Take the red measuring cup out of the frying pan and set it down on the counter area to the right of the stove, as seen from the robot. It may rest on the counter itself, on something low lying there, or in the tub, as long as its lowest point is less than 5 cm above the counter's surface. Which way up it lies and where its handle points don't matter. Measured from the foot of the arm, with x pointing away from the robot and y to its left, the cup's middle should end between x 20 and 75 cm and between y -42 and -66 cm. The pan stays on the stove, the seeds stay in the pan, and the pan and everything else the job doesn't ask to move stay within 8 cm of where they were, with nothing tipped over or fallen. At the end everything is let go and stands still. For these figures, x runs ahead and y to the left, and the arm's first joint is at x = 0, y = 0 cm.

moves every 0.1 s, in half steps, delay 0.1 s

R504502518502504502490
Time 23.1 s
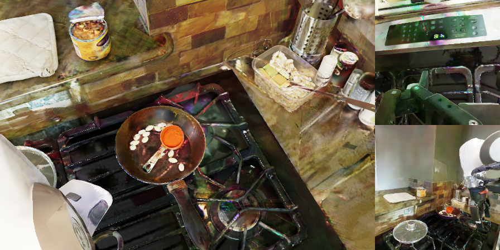C556 R471653272525594478406517470088e518557190

R508502535502508502490
R515506564507514503493
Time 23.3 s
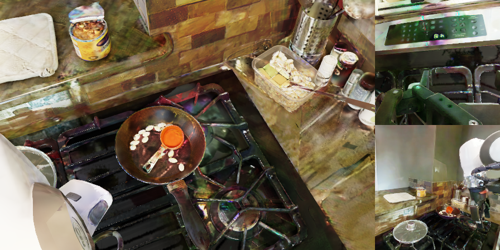C556 R471653272525594478406517470086e518557190

R521508590507518505500
R527508619510524506500
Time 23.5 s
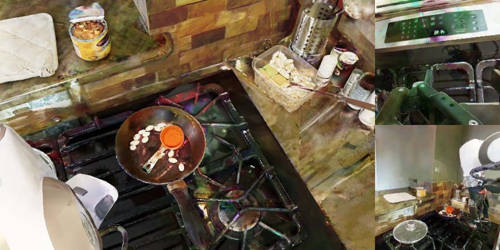C556 R472653276522595479405516473078e517556191

R528508641512528506500
R531508663513532505500
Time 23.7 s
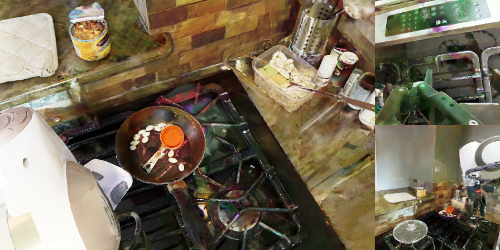C556 R474654283519596481403515479078e515555194

R535508679513536505500
R535510689513538505500
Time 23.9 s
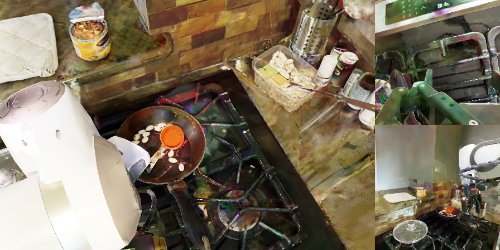C556 R477655294515598484402513487078e513554200

R536512693513538505500
R537516697513538505500
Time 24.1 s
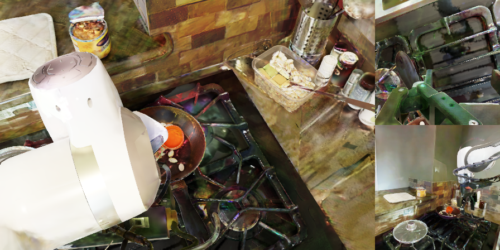C556 R480656306511598487401511496078e511553207

R535518697514538507500
R535522695514538507500
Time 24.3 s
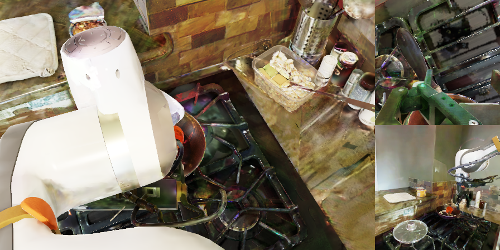C556 R482657319508599490400508505078e509553216

R536526691514538507500
R530534676512536506500
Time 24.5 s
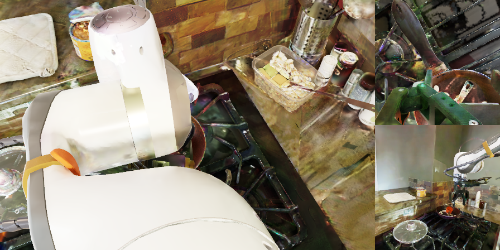C556 R485658332505600494401506514078e508553226

R525540663512534506500
R517546636508526506500
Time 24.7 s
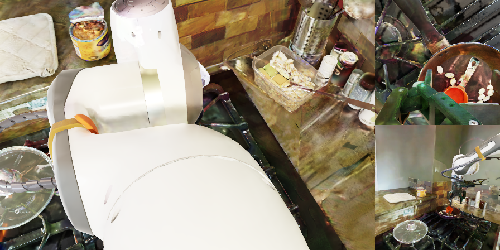C556 R488661344503600497403504523078e508555234

R512550614505520505500
R507546585503514503500
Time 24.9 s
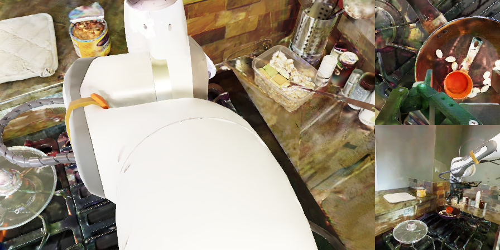C556 R490665352502600499404502528078e507557242

R505540567501510504500
R500522545500506502500
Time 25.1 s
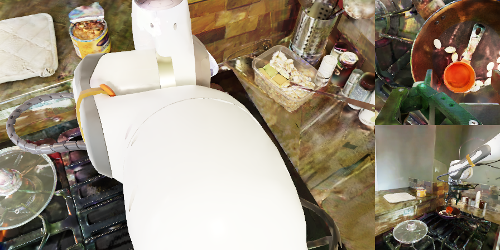C556 R491669358501600499405502530078e507559247

R499508533
R499496523
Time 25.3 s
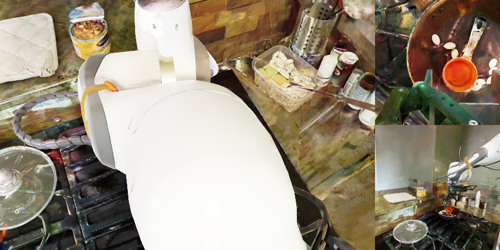C556 R491671359501600499405502531078e507560250

R498492519
R500492516
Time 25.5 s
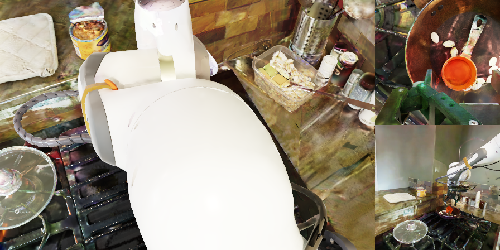C556 R491672360501600499405502531078e506561251

R499494515
R501496512
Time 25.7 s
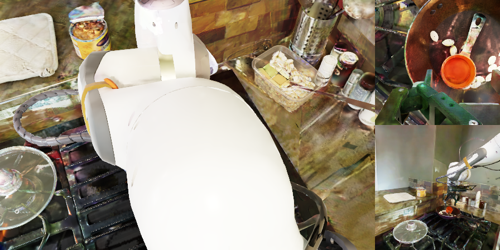C556 R491671361501600500405501531078e506561251

R500500508
hold
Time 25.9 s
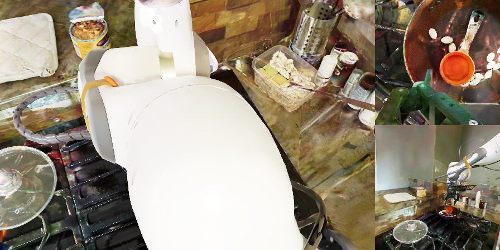C556 R491671362501600500405501532078e506561251

hold
hold
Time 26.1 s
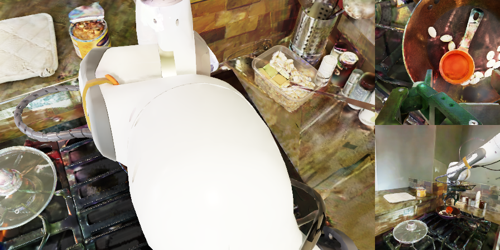C556 R491671363501600500405501532078e506561252

hold
R501498496
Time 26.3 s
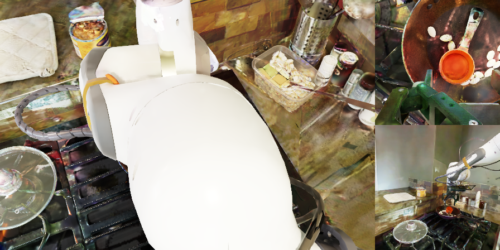C556 R491671363501600500405501533078e506561252

R501498496
R501498496
R501498496
R501498496
R501498496
R501498496
R500496498
R500496498
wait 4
R500512498
R500526500
R500540500
R500550502
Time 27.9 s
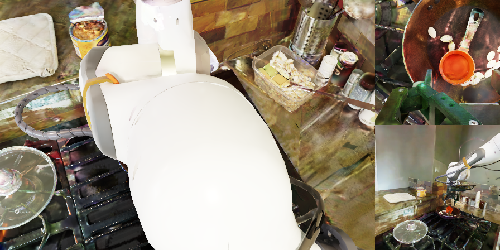C556 R491671363501600499405501533078e506561252

R499554504
R500544508
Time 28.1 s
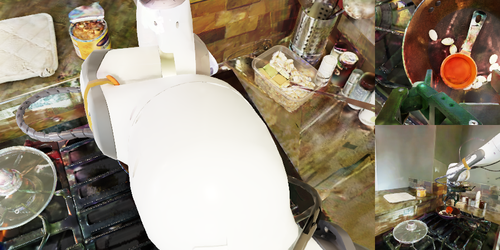C556 R491674362501600498405502533078e506562253

R498540511
R498536511506500501500
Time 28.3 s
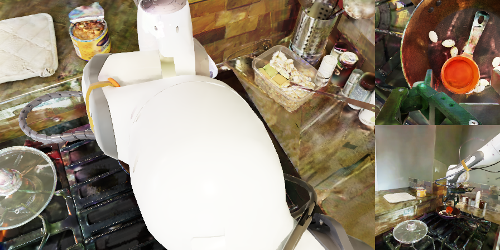C556 R491676362501600497405502533078e506562254

R498534511506500501500
R500536508506500501500
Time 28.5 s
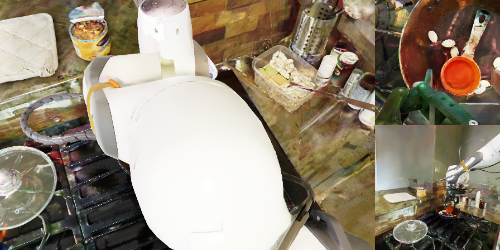C556 R491677362501600497405502533078e506563255

R500536508
R500536508
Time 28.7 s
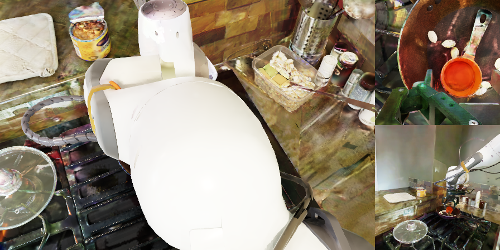C556 R491679362501600497405502533078e506563256

R500530508506500501460
R500526508506500501460
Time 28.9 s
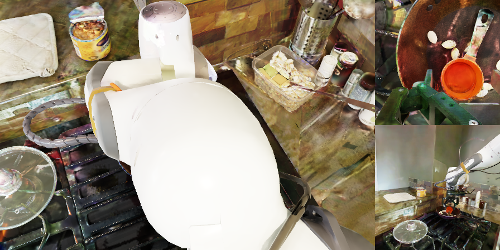C556 R491680362501600497405502533078e506563256

R500520508506500501460
R500518508504500501460
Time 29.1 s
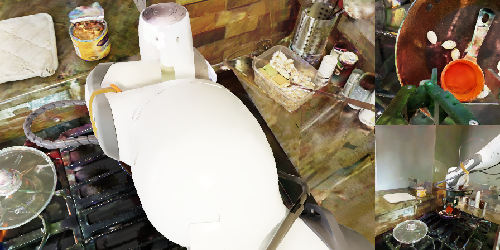C556 R491681362501600497405502533060e506564257

R500516508504500501460
R500516508504500501460
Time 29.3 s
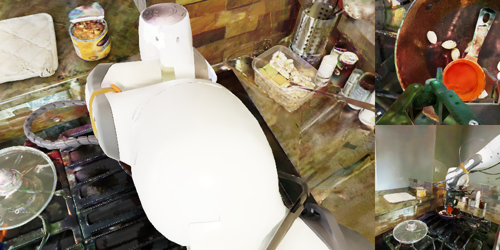C556 R491681362501600498405502533053e506564257

R499516506504500501460
R499516504504500501460
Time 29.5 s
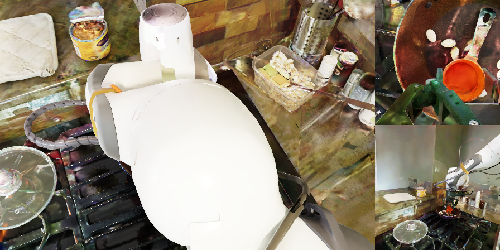C556 R491681363501600499406501533053e506564257

R500516500
R499516496
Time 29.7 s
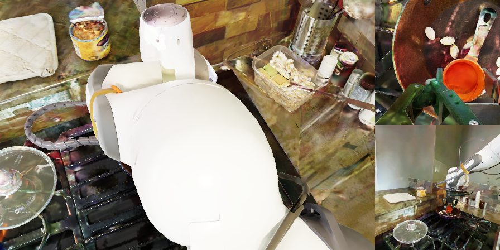C556 R491681364500600500406500533053e506564257

R501516494
R501516494
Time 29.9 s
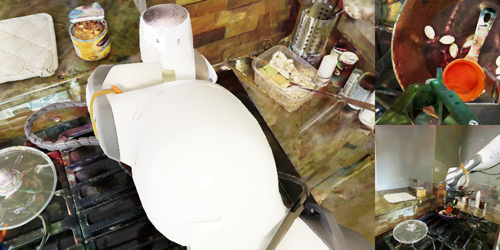C556 R491681364500600500406500533053e506564257

R501516494
R501516494
R501516494
R501516494
R501516494
R501516494
R501516494
R501516494
R501504494
R501492494
R501468494
R501444494
R513410493
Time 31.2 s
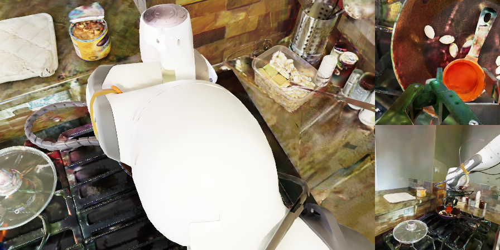C556 R491681364500600501406500533053e506564256

R526382490
R569382486
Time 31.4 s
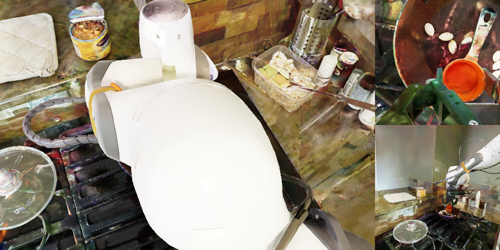C556 R491676365500600502406500533053e506563255

R607396482
R643430478494496499490
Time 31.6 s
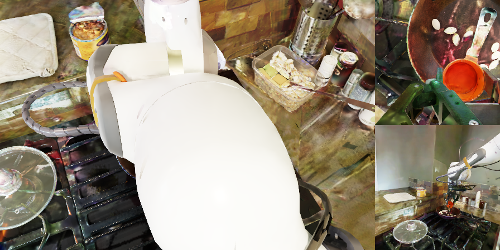C556 R496668365501600502406500535053e507561251

R663462477494496501490
R667482476494494501490
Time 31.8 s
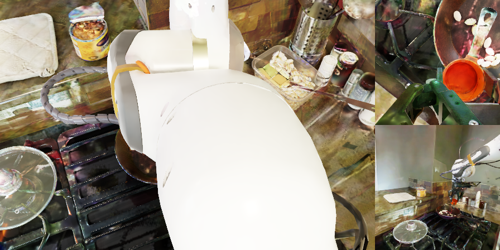C556 R504664364501600502406500535053e509560249

R665492477494494501490
R663494475494492501490
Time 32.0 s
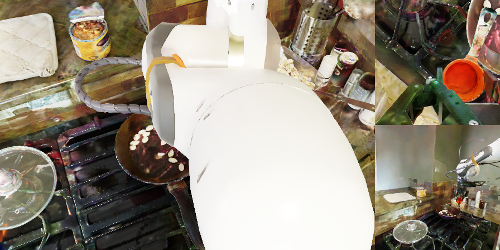C556 R521663364501600502407500536053e512559249

R659496476495492503490
R660500480495492503490
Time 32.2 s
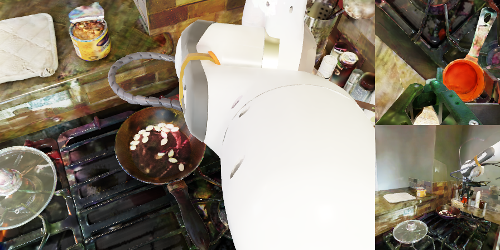C556 R534663362502600502407501536053e515559248

R660502484495494503490
R658512492496494501490
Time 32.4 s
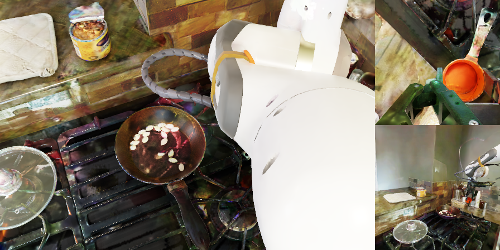C556 R547664360501600502406501535053e517560249

R658520499496494501490
R642534502497492503490
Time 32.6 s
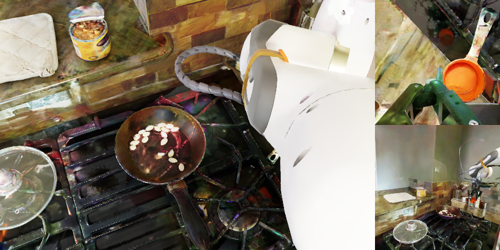C556 R560665358501600501407501536053e520561250

R631544507497492503490
R607552512498492502490
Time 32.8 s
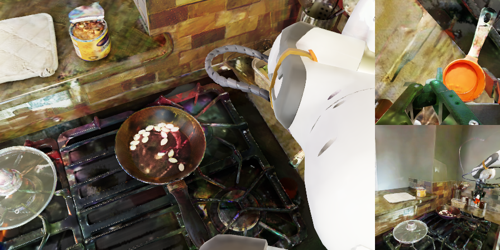C556 R571668356501600501407501536053e523563253

R590556516498494500490
R568550519500494500490
